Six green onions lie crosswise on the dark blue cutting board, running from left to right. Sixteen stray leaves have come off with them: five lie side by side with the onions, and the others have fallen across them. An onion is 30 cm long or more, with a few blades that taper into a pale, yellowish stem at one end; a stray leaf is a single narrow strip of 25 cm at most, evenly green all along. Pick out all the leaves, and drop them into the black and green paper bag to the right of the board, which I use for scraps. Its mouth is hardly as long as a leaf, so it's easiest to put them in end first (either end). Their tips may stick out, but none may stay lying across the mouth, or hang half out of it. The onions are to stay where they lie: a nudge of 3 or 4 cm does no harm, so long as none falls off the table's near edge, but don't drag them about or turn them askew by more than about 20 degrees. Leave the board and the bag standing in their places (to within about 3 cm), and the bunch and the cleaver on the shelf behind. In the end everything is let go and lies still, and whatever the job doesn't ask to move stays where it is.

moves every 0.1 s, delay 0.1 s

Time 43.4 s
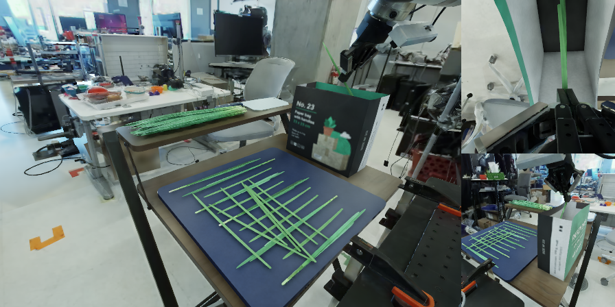C528 R581528423487590541415512448005e614409303

R500498498
R500498498
R500498499
R500498499
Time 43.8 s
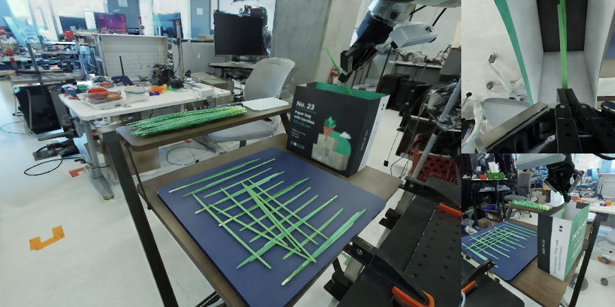C528 R581528422487590541415512448005e614409303

R500498499
R500497499500500500517
R500497498500500500517
R497494493498500500515
R493491487497500499505
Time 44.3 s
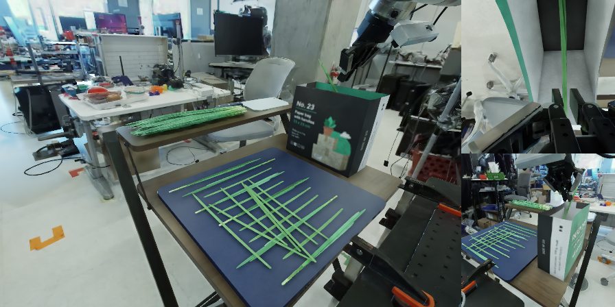C528 R581527422487590542415512448022e614408302

R486493477495500498500
R481496468492500496500
R478502461490500495500
R478507458489501494500
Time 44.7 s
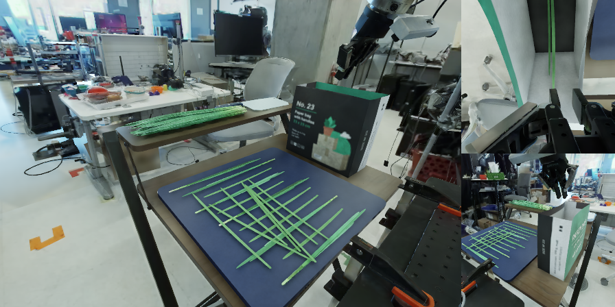C528 R576526417487591539416511446022e614407299

R479512457489502493500
R481515458489502493500
R482518459489502492500
R483519461488502492500
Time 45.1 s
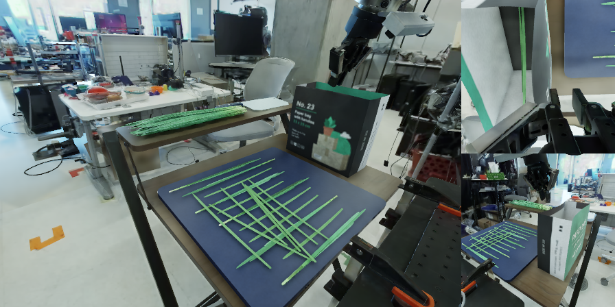C528 R567530403490596527418508444022e612405295

R484520462488502491500
R484520464488502491500
R483522466488502491500
R482525467488502491500
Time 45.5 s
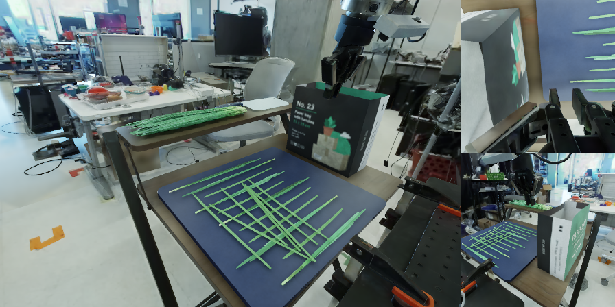C528 R561534392495598517418506443022e609405294

R481528469488502490500
R479530471488502490500
R478531474488503490500
R477532475488503490500
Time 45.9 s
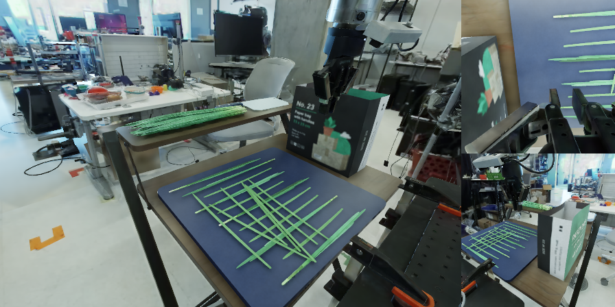C528 R555542378502600503419503441022e605407295

R477533476488503490500
R476533475488503491500
R476534475488503491500
R476535475488503491500
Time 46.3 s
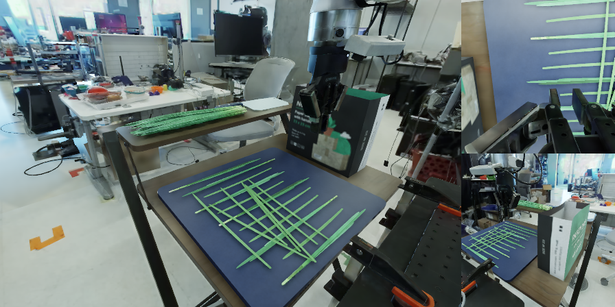C528 R550549369507599493420502440022e600410298

R477536476489503491500
R477537477489503491500
R477539477490503491500
R478540478490503491500
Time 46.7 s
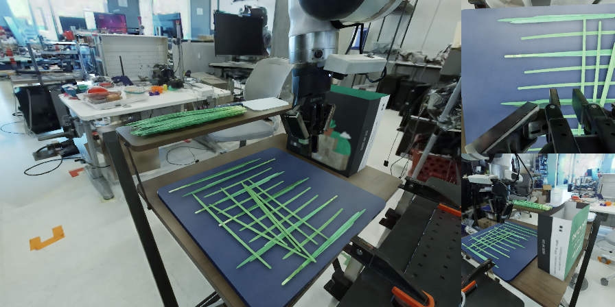C528 R543559358513597481421499439022e593417302

R479542479491503491500
R480544481491503491500
R484545486493503492500
R487544491496503493500
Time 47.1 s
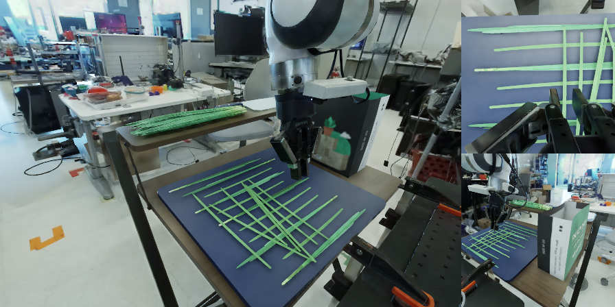C528 R538568350517595473421497439022e587423305

R492535497498503494500
R495531502499503495500
R496527505500503496500
R496525507501503496500
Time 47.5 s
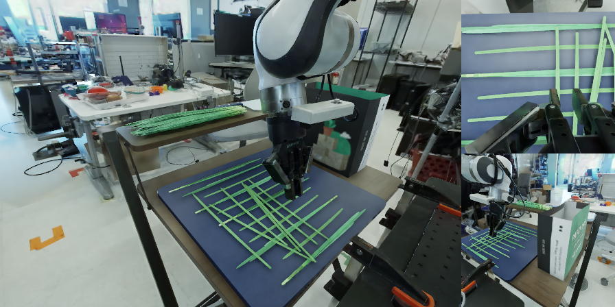C528 R536578347520593470421497439022e583430308

R496521507501503497500
R496521507502503497500
R496520507502503497500
R497520507502503497500
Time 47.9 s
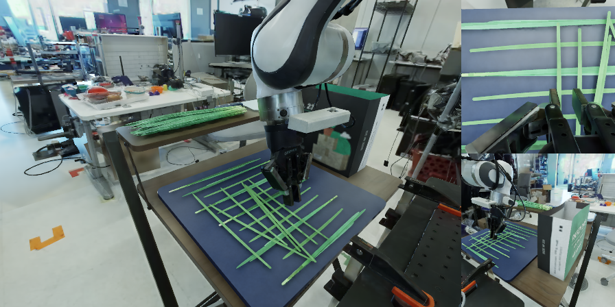C528 R536581347520593469421497439022e581432310

R497518506502503497500
R497518506502503497500
R497518506502503497500
R497517506502503497500
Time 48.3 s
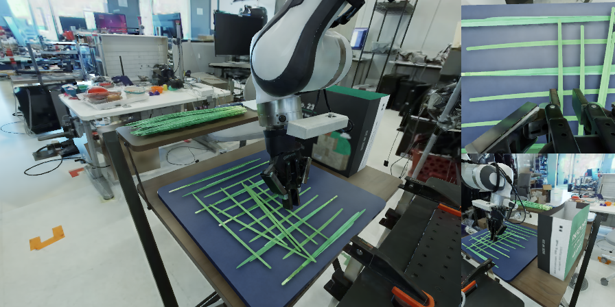C528 R536584347520593469421497439022e581434310

R497515506502503497500
R497513506502503498500
R497512506502503498500
R497511506502503498500
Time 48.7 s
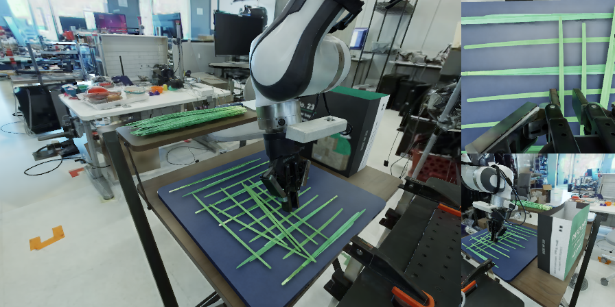C528 R536585347520593469420497439022e580436311

R498509505502503498500
R499507504501502498500
R500504503
R501501503
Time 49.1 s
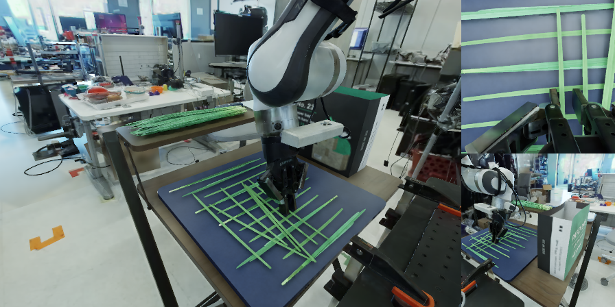C528 R535588348520593469419498442022e579438312

R501500502
hold
hold
hold
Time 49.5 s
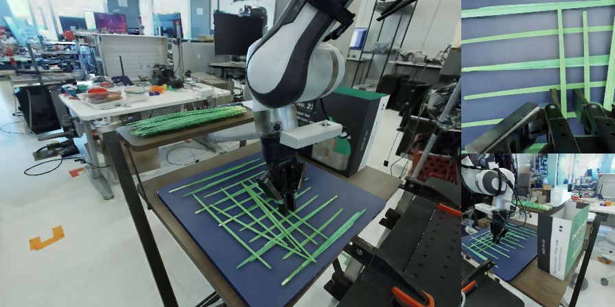C528 R535588349521593470419499442022e579438312

hold
hold
R501499500500499499478
R501499500500499499478
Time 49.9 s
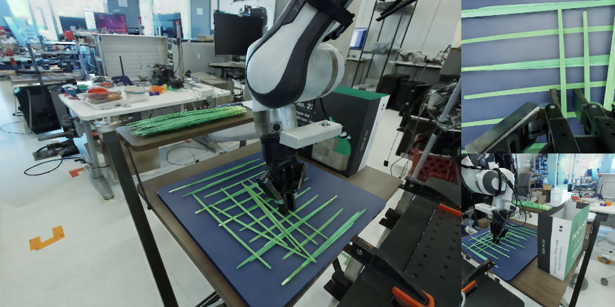C528 R535588349521593470419499442018e578438311

R502499499500499499482
R503499499500499499492
R504494500500500499495
R504489500500500499495
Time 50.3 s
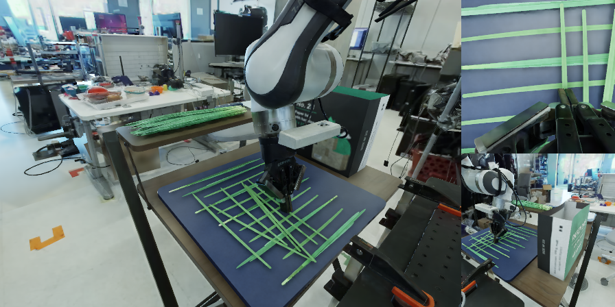C528 R534588349521593470419500441005e578438311

R506475504500500500495
R508462507
R514442515504500502495
R519428522507500504495
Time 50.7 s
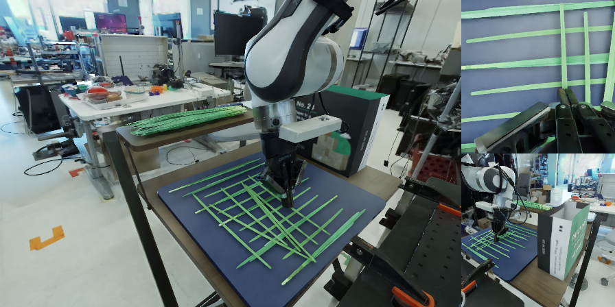C528 R535584351522593470419501442005e580436310

R527420526510500506495
R533418525511500507495
R538421525512499508495
R539426526513499508495
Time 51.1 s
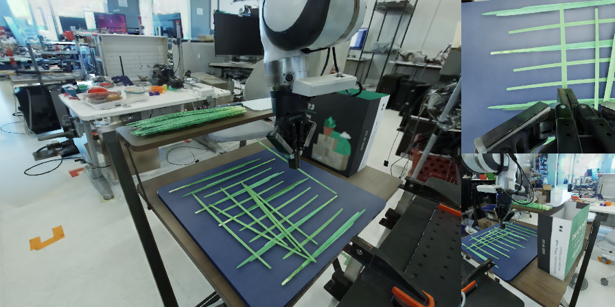C528 R539564362518596480418504443005e587424306

R538433528513498509495
R537438528514498510495
R535443529514497510495
R535446530514497510495
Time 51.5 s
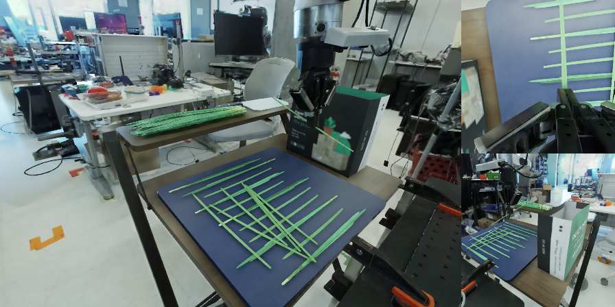C528 R550542375512599494417506445005e600411298

R534450530514497509495
R533452530514497509495
R533456530514497509495
R532458531514497508495
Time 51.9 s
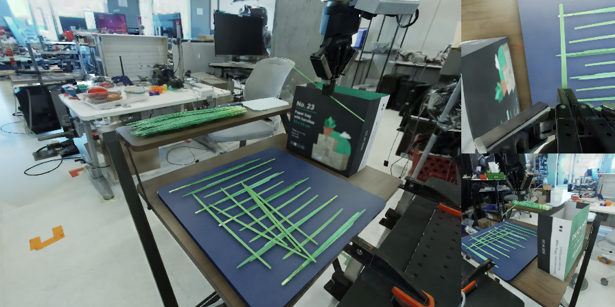C528 R558529386506600505416508446005e608405293

R532462531513497508495
R532465532513496507495
R531470532512496507495
R530474531512496506495
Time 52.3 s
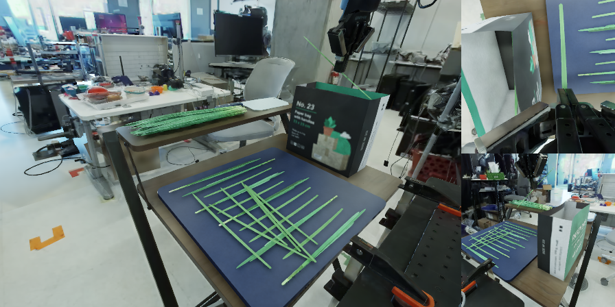C528 R566518398500599517416509447005e614402290

R522483521509497505495
R521488522508497505495
R522492525509497506495
R524501529509497506495
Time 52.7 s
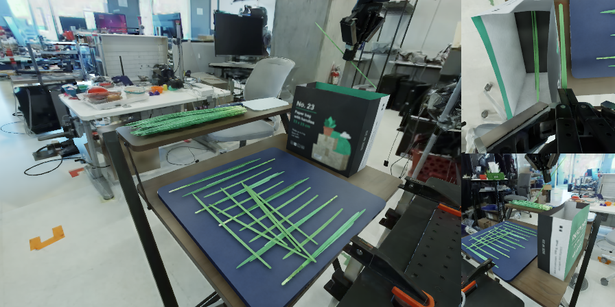C528 R574512407497597525415511448005e616402290

R526511532510497507495
R522526528509498506495
R516535522509498505495
R510533515507498504495
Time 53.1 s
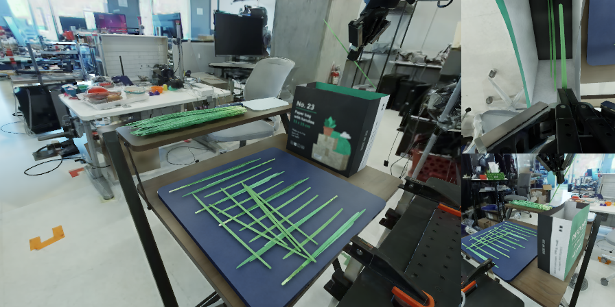C528 R581515416492594532415511448005e617403293

R505530509506498504495
R502524506506498504495
R502519504506498503495
R503514502505498503495
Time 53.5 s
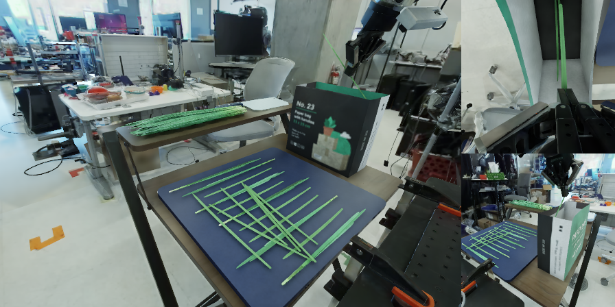C528 R582525419490593536415511449005e614406299

R503512501505498503495
R503510500505498503495
R503509500505498502495
R504509500504498502495
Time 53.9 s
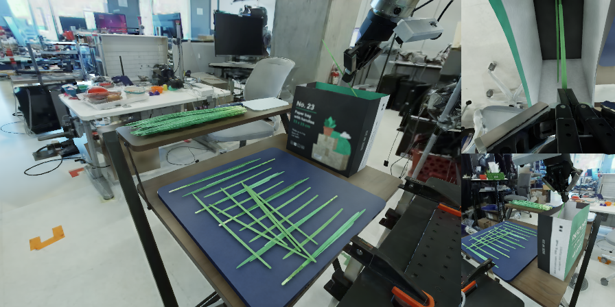C528 R582528419489592538415511448005e614408301

R503507500504499502495
R504506500504499502495
R504505500504499502495
R504504499504499501495
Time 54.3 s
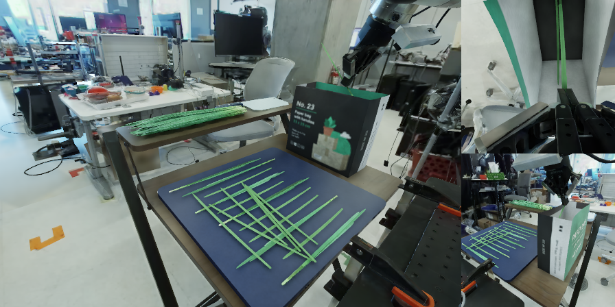C528 R582531420488592539415511449005e613409302

R504502499503498501495
R504500499503498501495
R503499499503498501495
R503498499503499501495
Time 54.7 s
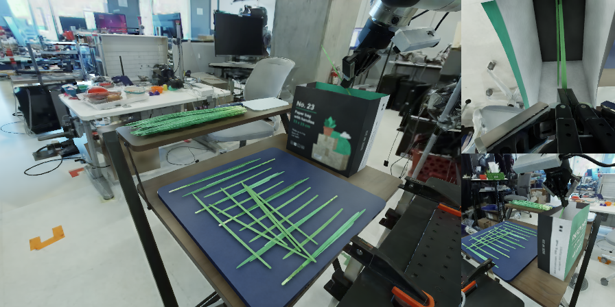C528 R582532420488591539415511448005e613409303

R503498499503499501495
R504499498503499501495
R503499498
R502499497
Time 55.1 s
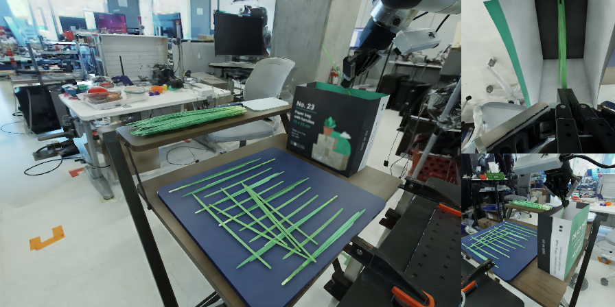C528 R583532420487590541415512448005e613409303

R500498498
R499497498
R499496498
R500497499
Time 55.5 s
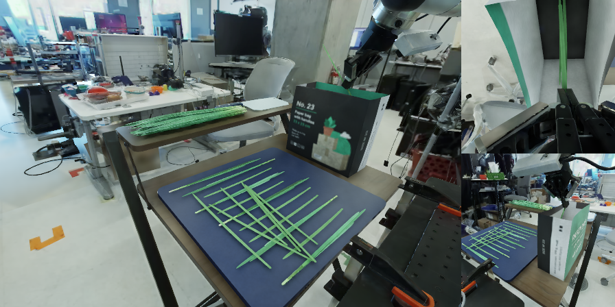C528 R583532420487590541416512448005e614409303

R500498499
hold
hold
hold
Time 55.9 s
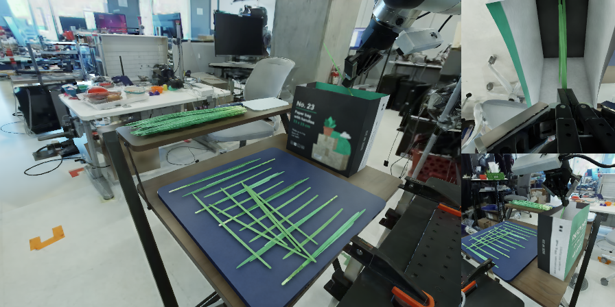C528 R583531420487590542416512448005e614409303

hold
R500500500499500500518
R500498500499500500518
R496491495498500500517
R492485491497500499507
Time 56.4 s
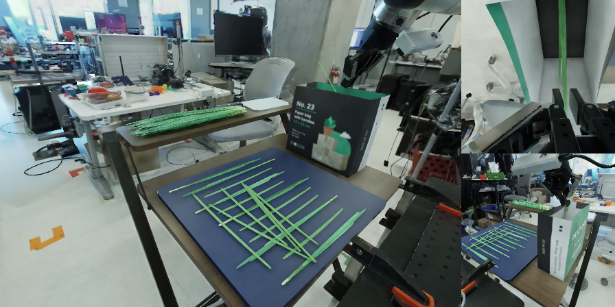C528 R583531419487590542416512448019e614408302

R484482482495500498500
R478482475494500497500
R474487468493501496500
R473494464492501495500
